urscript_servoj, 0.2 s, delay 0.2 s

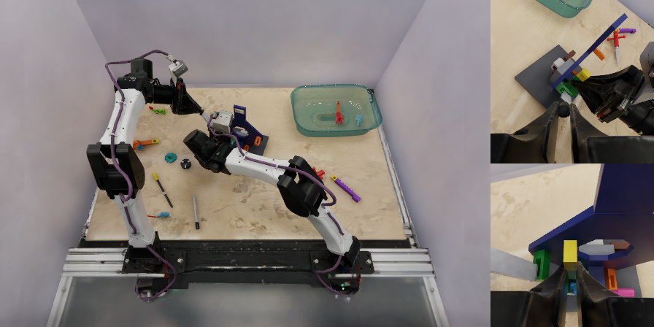R joints 58 132 109 -20 70 42, 417 71 144, 92 -30 -25, -31 -95 0, 10. L joints 1 116 112 -54 65 33, 448 168 244, 23 -91 -36, -85 -36 38, 13. Camera -155 12 954, 48 0 -87, 0 -100 0
servoj([1.0074, 2.3009, 1.8962, -0.3510, 1.2289, 0.7342]) # right
rq_move(225) # right
servoj([0.0159, 2.0207, 1.9586, -0.9506, 1.1412, 0.5678]) # left
rq_move(217) # left

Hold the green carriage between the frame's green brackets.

servoj([1.0074, 2.2961, 1.8962, -0.3617, 1.2253, 0.7288]) # right
rq_move(255) # right
servoj([0.0026, 2.0130, 1.9376, -0.9098, 1.1314, 0.5689]) # left
rq_move(255) # left
